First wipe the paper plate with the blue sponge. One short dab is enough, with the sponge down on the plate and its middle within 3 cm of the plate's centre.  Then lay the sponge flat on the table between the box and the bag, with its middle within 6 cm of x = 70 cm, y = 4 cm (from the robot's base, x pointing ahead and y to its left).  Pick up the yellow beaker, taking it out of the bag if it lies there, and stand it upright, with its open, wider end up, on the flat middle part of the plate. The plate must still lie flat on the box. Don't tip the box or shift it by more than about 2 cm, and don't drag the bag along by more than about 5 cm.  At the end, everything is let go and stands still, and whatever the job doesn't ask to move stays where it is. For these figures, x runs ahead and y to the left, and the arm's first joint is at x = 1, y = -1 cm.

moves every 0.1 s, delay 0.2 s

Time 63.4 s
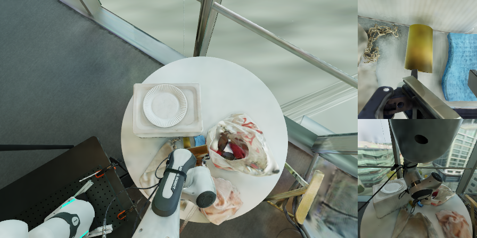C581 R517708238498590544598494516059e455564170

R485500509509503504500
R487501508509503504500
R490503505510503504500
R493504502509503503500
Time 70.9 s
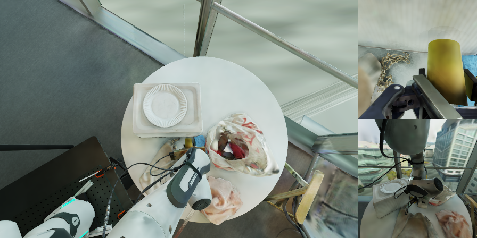C581 R511707244494582557599499511043e450561185

R498492499
R499496500
hold
R500503500
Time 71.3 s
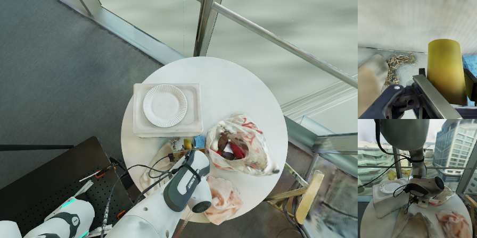C581 R510704243494582557599500511043e449559184

R501503500
R502503500
R502502501
R502502501
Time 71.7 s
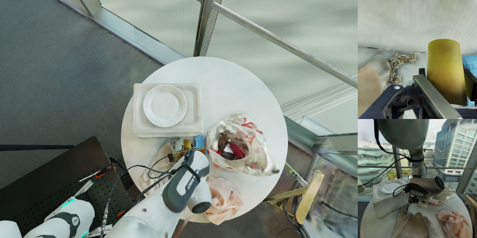C581 R510704243493582557599501511043e448558184

R502502502
R502502502
R502502502
R502502502
R502502502
R502502502
R502502502
R502502502
R501501501
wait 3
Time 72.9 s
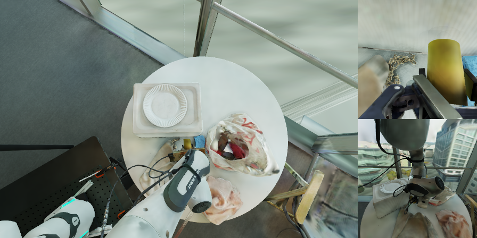C581 R510705243493582558599501511043e449559184

hold
R500482499496498498490
R500465499492497496490
R500452498486494493490
R498445497481494491490
R493443497478493489490
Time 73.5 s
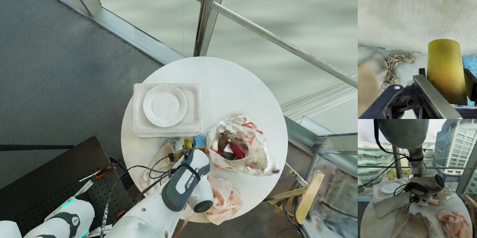C581 R512700243493584554599498516043e446556186

R490444496477493488490
R487446495477494488490
R487448495477494488490
R485451499477494487490
